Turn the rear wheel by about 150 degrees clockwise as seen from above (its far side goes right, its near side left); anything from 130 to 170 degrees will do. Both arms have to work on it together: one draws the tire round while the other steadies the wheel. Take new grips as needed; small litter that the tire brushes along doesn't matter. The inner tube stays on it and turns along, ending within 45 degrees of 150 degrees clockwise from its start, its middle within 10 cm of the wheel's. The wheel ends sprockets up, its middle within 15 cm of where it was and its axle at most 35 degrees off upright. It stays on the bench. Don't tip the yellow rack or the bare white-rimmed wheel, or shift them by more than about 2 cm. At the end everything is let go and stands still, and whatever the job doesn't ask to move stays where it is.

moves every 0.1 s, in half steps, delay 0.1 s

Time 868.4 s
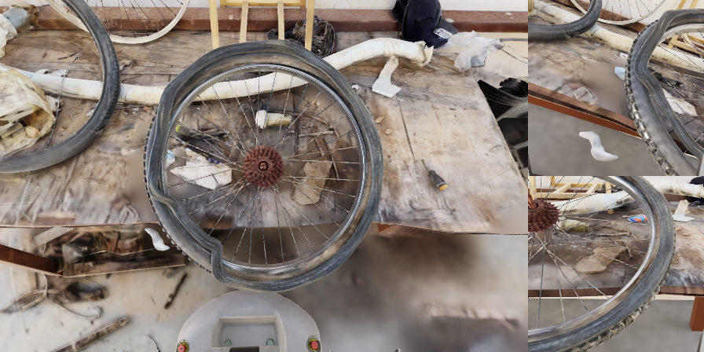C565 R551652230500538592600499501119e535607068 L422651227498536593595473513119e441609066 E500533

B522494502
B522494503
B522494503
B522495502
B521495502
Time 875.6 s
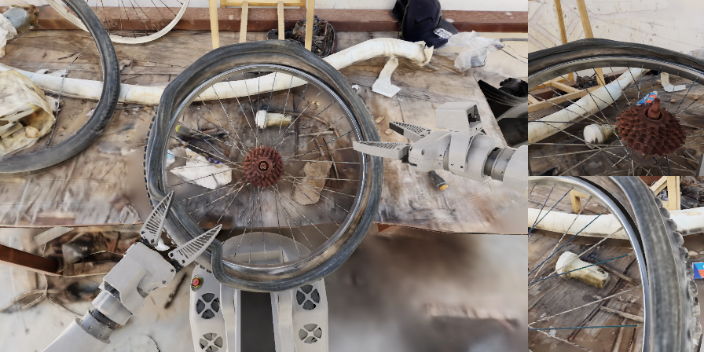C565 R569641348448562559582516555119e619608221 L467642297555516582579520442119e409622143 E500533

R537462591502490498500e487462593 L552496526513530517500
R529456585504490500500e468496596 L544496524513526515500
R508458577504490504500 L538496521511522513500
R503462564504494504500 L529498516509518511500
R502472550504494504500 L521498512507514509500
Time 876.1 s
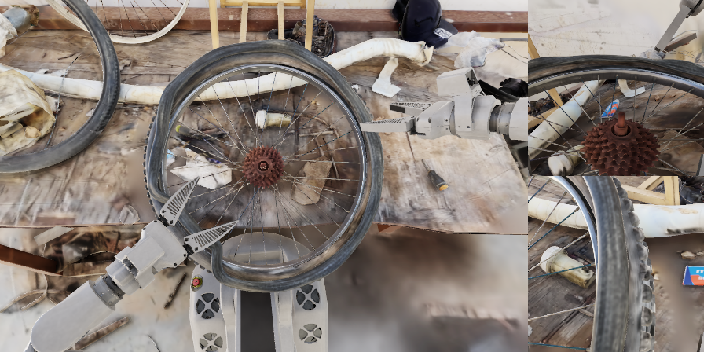C565 R575640364444564552577518561119e615601239 L477642302569517570563534430119e400627158 E500533

R500480530504496502500 L514500505504508504500
R497484516 L506500500
R498494504
L504500498
L504500498
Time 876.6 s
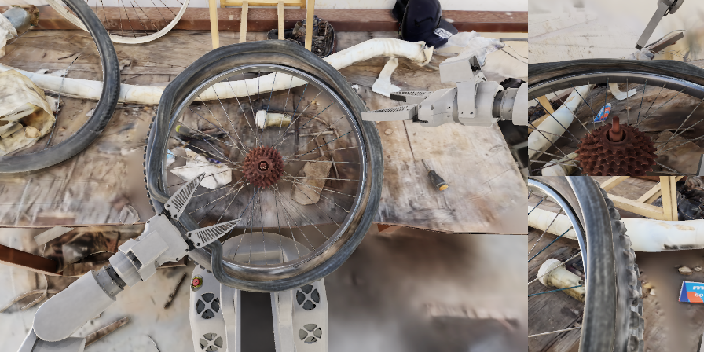C565 R575638367442563552576518563119e613600245 L478642303571517568560536428119e398628162 E500533

L502500498
hold
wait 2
R496508504 L515504513
R489516507 L528506526
R481528515500504500494 L542510551502502500494
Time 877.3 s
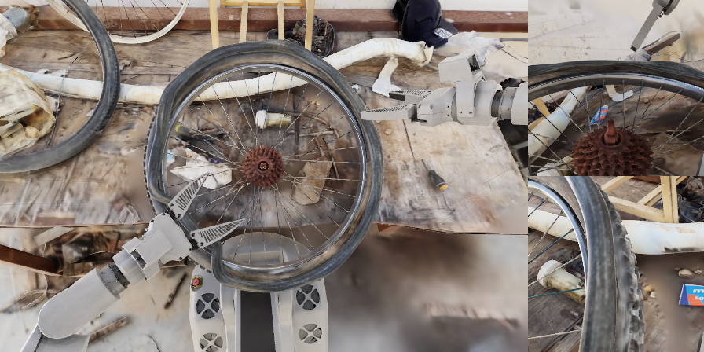C565 R574638368442562553576517563119e612601245 L482643305572517567559536428119e398630167 E500533

R477538516498506500494 L555512567502502500494
R469540516498504502488 L558510575502502500488
R469540518498502502490 L558508577502502500488
R473534516498502502490 L549506570502500500488
R479528514500502502496 L541502559502498500488
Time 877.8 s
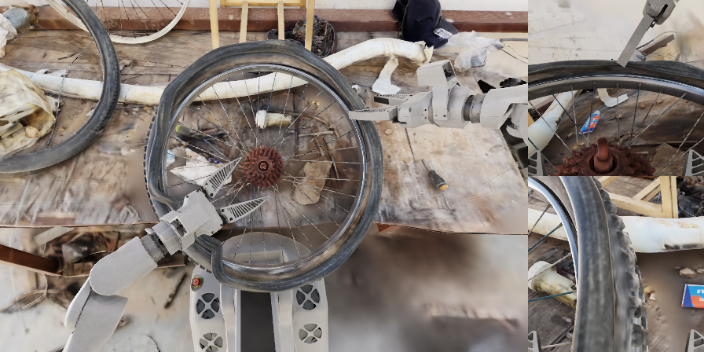C565 R568647374444562555578517560100e608606248 L499648321574517565556536426094e401637186 E500533

R485518513 L531500545500498500488
R487518509 L523500534500498500488
R492514505498500500494 L514502525500498500488
R496508506500500500494 L509502517500498500488
R498504504500500500488 L503500510500498500488
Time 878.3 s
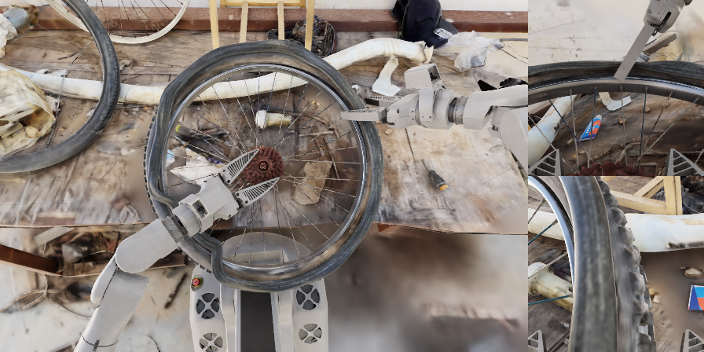C565 R566650376444562555578517560093e606608249 L504648326574517565556537426070e404639194 E500533

R500504500498500500488 L500500506500498498488
R502504500498500500488 L498502504500498498488
R502502498500500500488 L498500502500500500488
R500502498500500500488 L500500500498500500488
R500502498498500500488 L500500500498500500488
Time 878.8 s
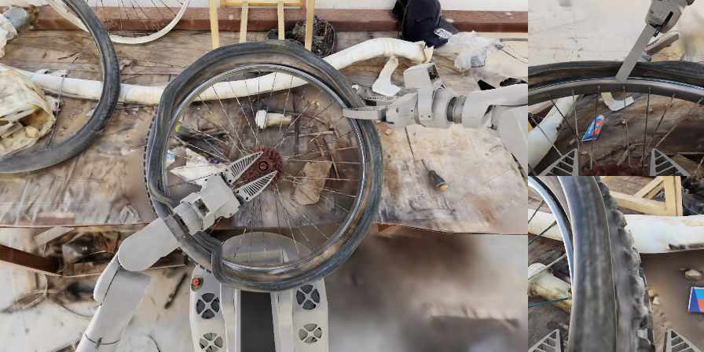C565 R565650376443562555578517561067e605608250 L504648327574517566557537426044e405640195 E500533

R502502500498500500488 L500498500500500500488
R504502500500500500488 L500498500500500500488
R504500500500500498488 L500500500500500500488
R502500500500500498494 L500500500500500500488
R502502500500500500494 L500500500500500500488
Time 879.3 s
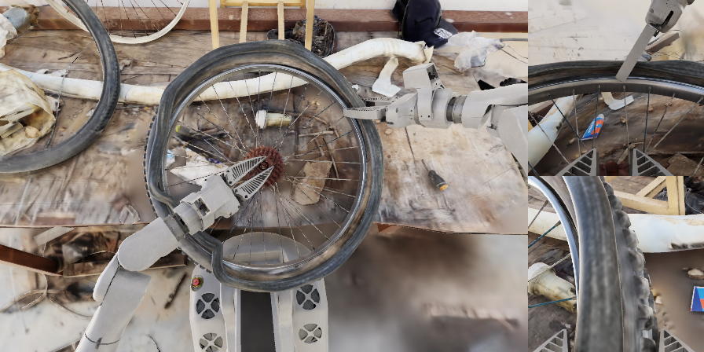C565 R565650376443562554577518561062e605607250 L504648327574517566557537426017e405640195 E500533

R502502500500502500494 L500500500500500500491
R502502500500502500504 L500500500500500500494
L500500498500500500494
L500500498500500500495
L502500500500500500495
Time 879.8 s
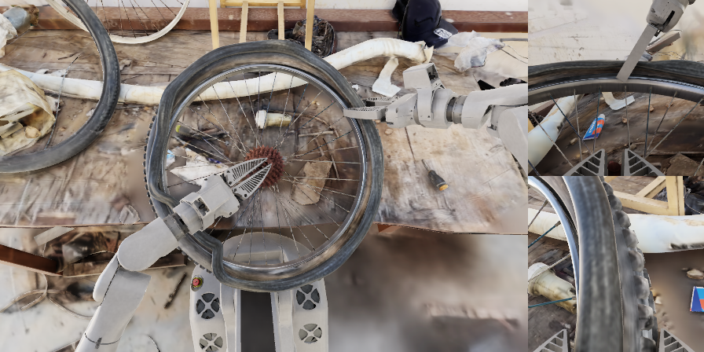C565 R565650376443562554577518561062e606608249 L504648327573517566557537427010e405640195 E500533

R509504493500504502500 L502500500500500500504
R515508483500508502500
R525520466498516506500 L500500502498500500500
R532530452495520508500 L498498504
R536546435491526507500 L495496512494500497500
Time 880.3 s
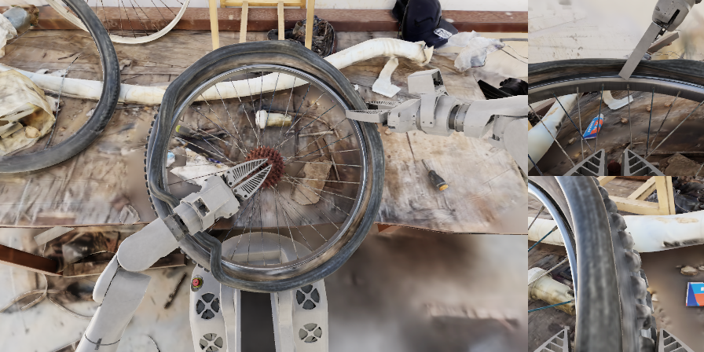C565 R568650372446559560582521553061e609611241 L504648327574517565557536426010e405640195 E500533

R537556421487530509500 L492496517490498497500
R532566408483532509500 L490494523488498499500
R526570402481534510500 L490494525488498499500
R514568401481532508504 L490492525488498499500
R506564404483530509500 L490492525488498499500
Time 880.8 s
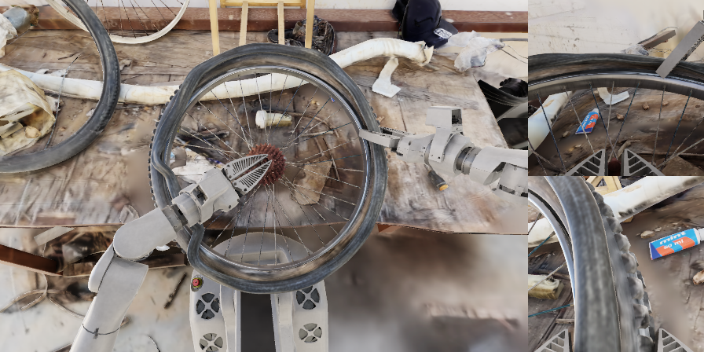C565 R578657355460560569591532525060e611621220 L504647330575522563557528423010e405639201 E500533

R498554407485528509500 L490494523490500499500
R491548411485526509500e479536416 L490494521492500499500
R484542404487526509500e480528398 L490494519494498500500
R482538398489530507500 L491494515494498500500
R473540388493534510500 L493496511
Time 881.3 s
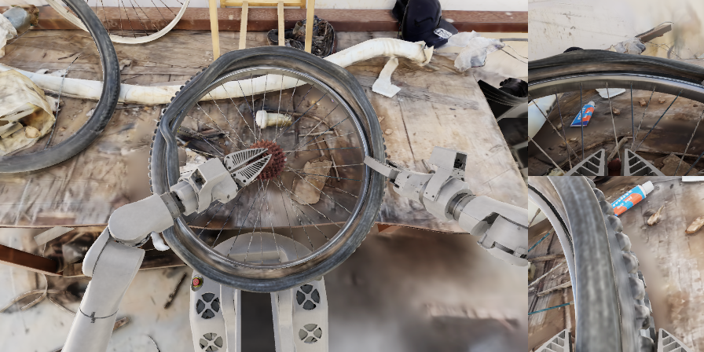C565 R580664334477564573592539496059e601632196 L504646333575527560556522420010e405638207 E500533

R465540383497536512500 L493496508
R455538382499536514500 L496498506
R449534384499538514500 L496498506
R442532391499536514500 L496498506
R438528397499536516500e362456361 L498498504
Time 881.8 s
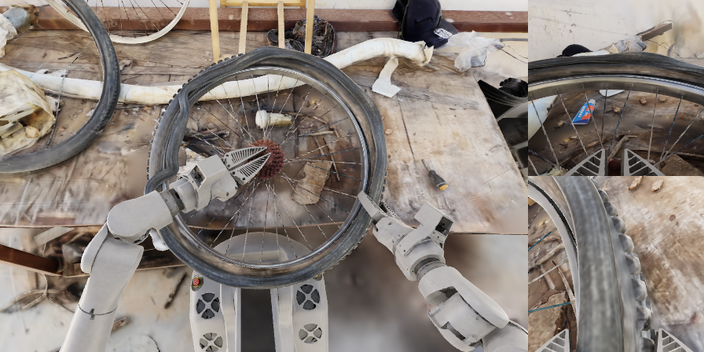C565 R573672308498562578583545467059e576637164 L503646334575527560556521420010e405638208 E500533

R441522411499532514500e373438380
R442518421499530514500
R449514436499526512500
R454512446501522510500
R465508463501516508504
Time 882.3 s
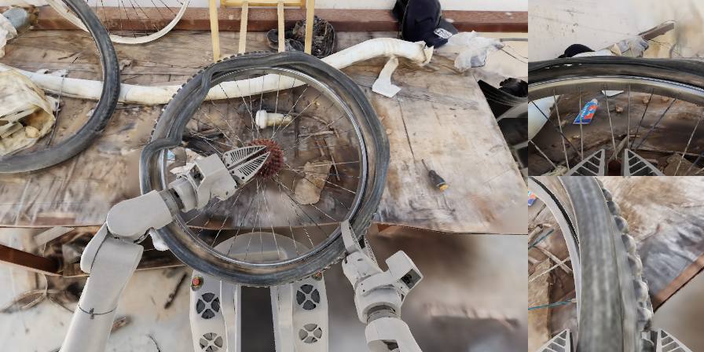C565 R560677290513563577568551447057e550623141 L503646335575527561557521421010e405638208 E500533

R472508472500512506500
R485504487500506504538
R492502495500502504538
R496498500502500502523
hold
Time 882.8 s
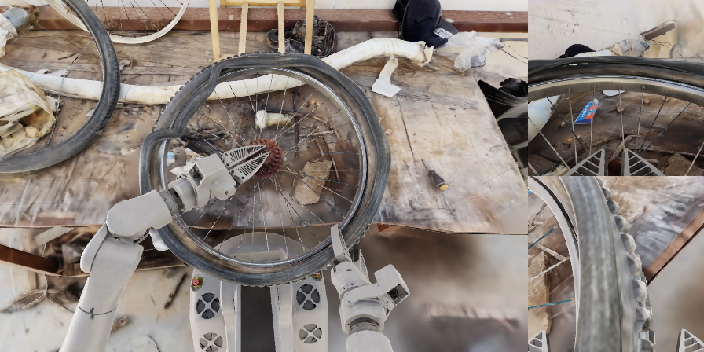C565 R558677287515563576565552444093e545617136 L503646335575527561557521421010e405638208 E500533

hold
hold
hold
R495484484500500502505
R495470465500500500505
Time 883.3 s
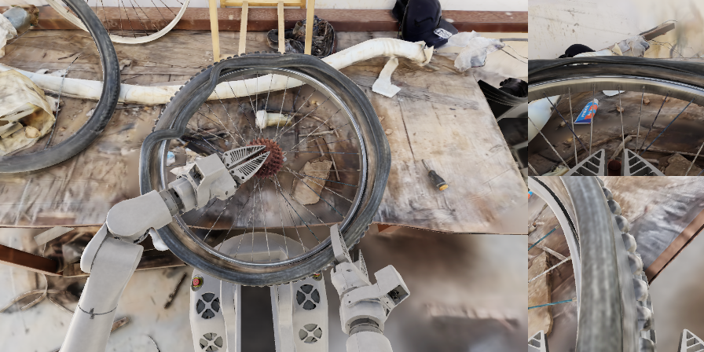C565 R557677286515563576564553444095e547616135 L503646335575527561557521421010e405638208 E500533

R517450467500490498520
R536440475498480494518
R540448501499472492510
R538464525498472494500
R540468549500470494500
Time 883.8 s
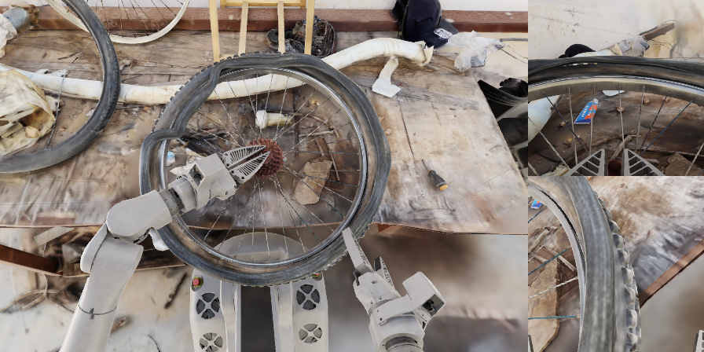C565 R567665285504564577575550456114e565616138 L503646335575527561557521421010e405638208 E500533

R545468562501468492500
R550468578501464490500
R553466592501460488500
R552466604501460488500e670488638
R546464608501458488500e647466642
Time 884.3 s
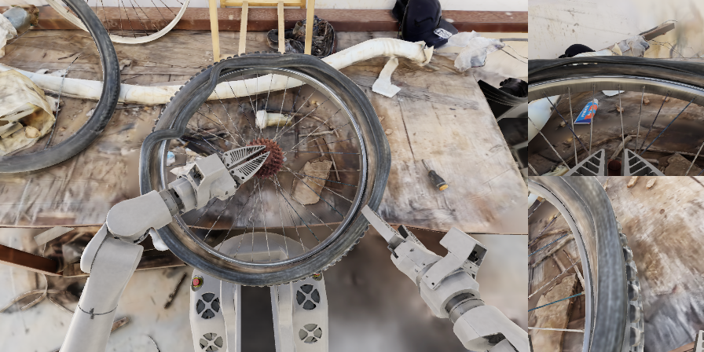C565 R580658305484564575588544481114e598623165 L503646335575527561557521421010e405638208 E500533

R538466609501458488500
R531464611501460488500
R525462616501462488500
R519464616501462488500
R513460615501462488500
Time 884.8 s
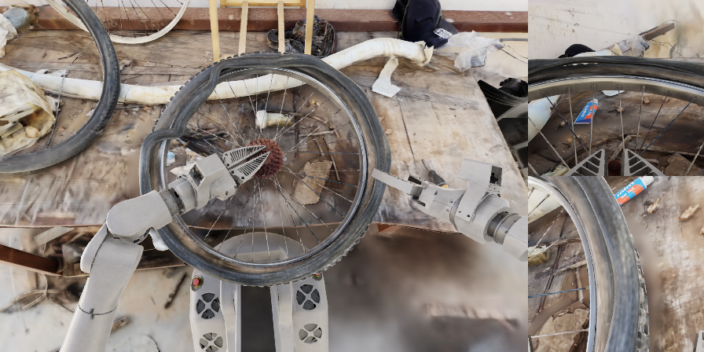C565 R585653329466566566592538509114e619611195 L503646335575527561557521421010e405638208 E500533

R507456615503464488500e534376633
R506454601505472490500
R507454585505478490500
R505462569505482490500
R496442576508482495500e476518598
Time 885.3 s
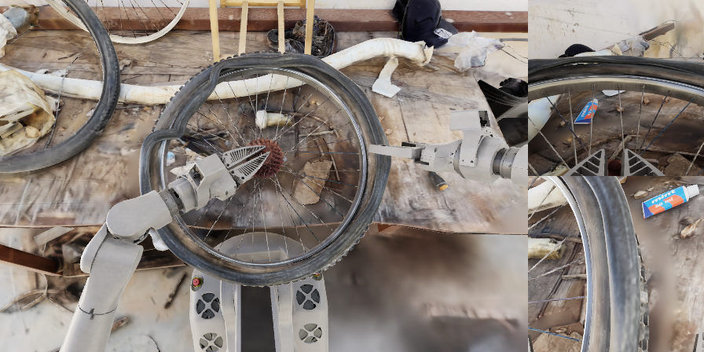C565 R584653346456571555590533529114e624593221 L503646335575527561557521421010e405638208 E500533

R489428591510480495500e458532621
R474428600508476497500e445530640
R460426605506472496500e436512647
R454424605506472496500e432490645
R456424593508476499500e440476620
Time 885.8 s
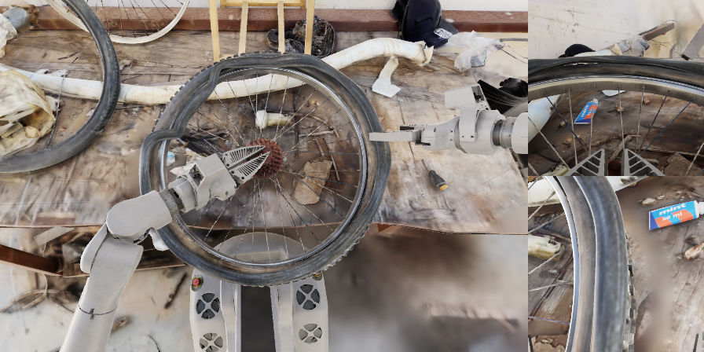C565 R584651359452573548586529543114e617597239 L503646335575527561557521421010e405638208 E500533

R462426575508482501500e453472587
R478448544508492501500
R490470519506498502500
R498490506
R498492504
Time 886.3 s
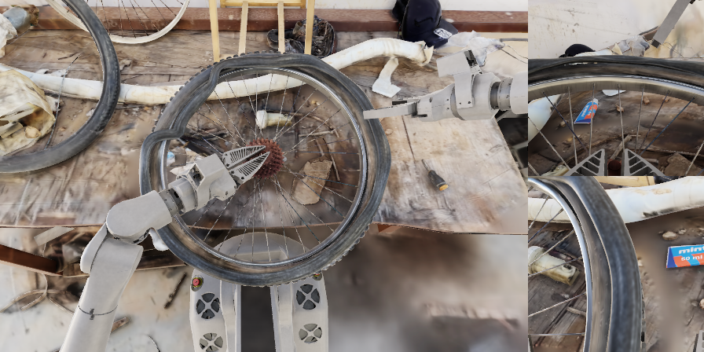C565 R579643368448572546582527550114e610594252 L503646335575527561557521421010e405638208 E500533

R498494502
R498494502
R498494502
R498496502
hold
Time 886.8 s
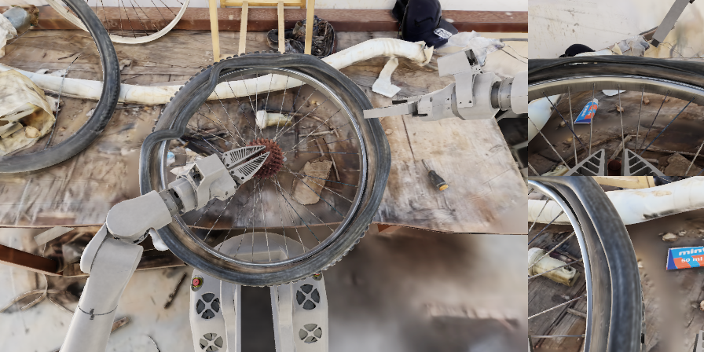C565 R579642368448572547582527550114e610594253 L503646335575527561557521421010e405638208 E500533

hold
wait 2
R492510505
R485522513
R474542524502500502494
R466560529502500502494
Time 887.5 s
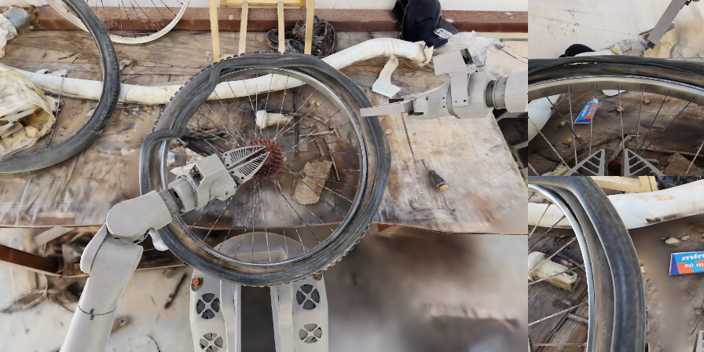C565 R576644371447570548582527551112e608596254 L503646335575527561557521421010e405638208 E500533

R464560525500500502488
R468548522500500502492
R479538516500500500494
R485534511
R492528505498500498494
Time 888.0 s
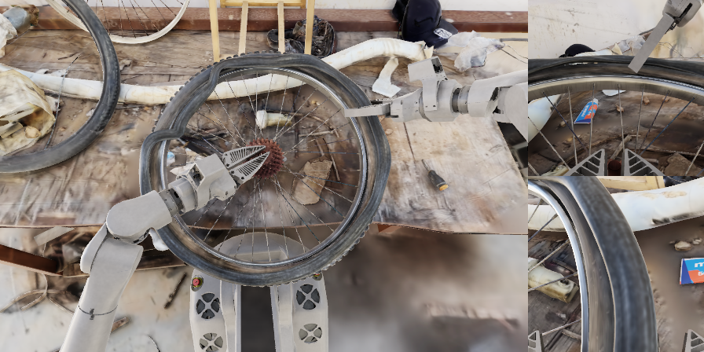C565 R568654377446569548581528551097e603600257 L503646335575527561557521421010e405638208 E500533

R496524504498500498488
R500516502498500498488
R502510500498500498488
R504504500500500498488
R504506498500500498488
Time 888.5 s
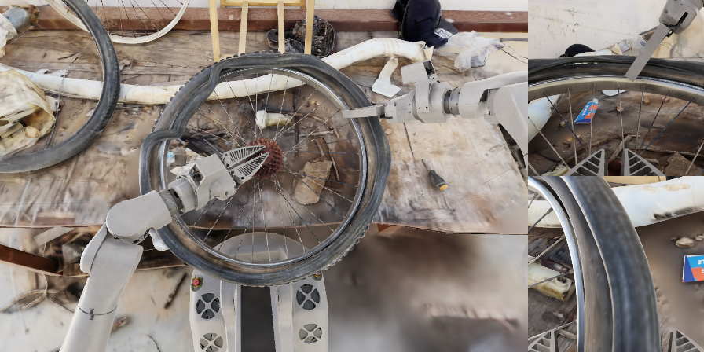C565 R568656378446569548581528551073e601601258 L503646335575527561557521421010e405638208 E500533

R502506498500500498488
R502506498498500498488
R502504498498500500488
R502502498500502500488
R502502498500502500494
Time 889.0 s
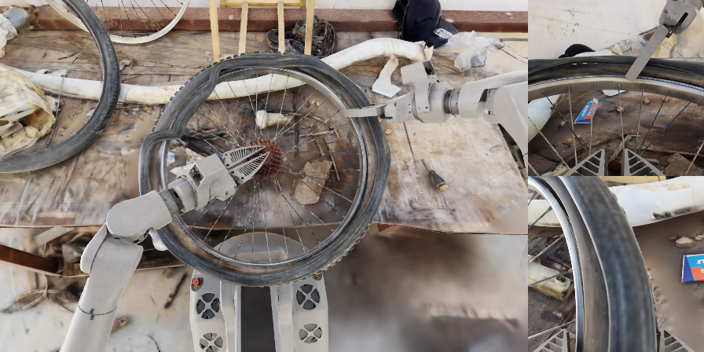C565 R568656378446569548581528551062e601601258 L503646335575527561557521421010e405638208 E500533

R502504498498500500494
R502504500498500500494
R500500500500500500504
hold
hold
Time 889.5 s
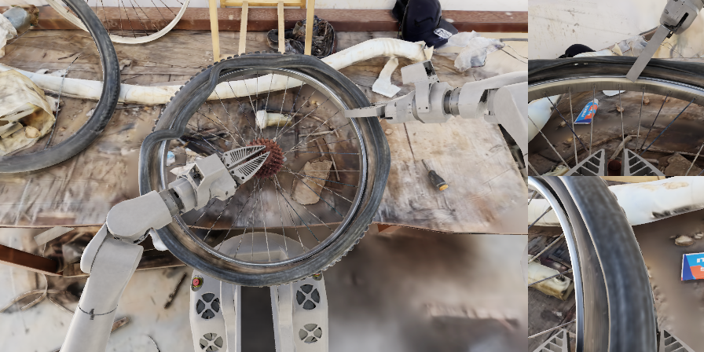C565 R568656377446569548581528551062e602602257 L503646335575527561557521421010e405638208 E500533

hold
hold
R505502490500504500500
R512506481500508502500
R519514463500514504500
R524520450498518504500
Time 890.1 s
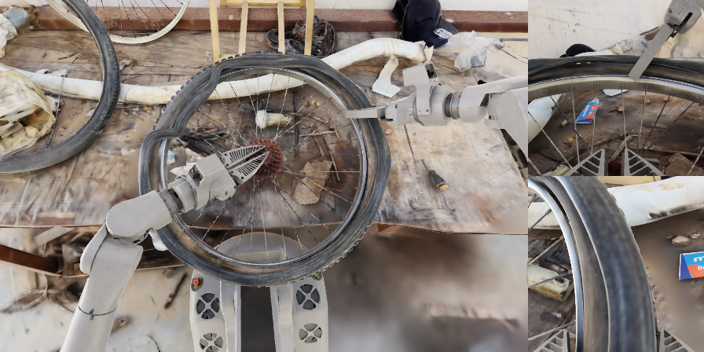C565 R569655376448568552584529546061e605604252 L502646335574527561557521421010e405638207 E500533

R527530436496520504500
R526538428496522504500
R523542424496522504500
R519548421494520501500
R515550421494520503500
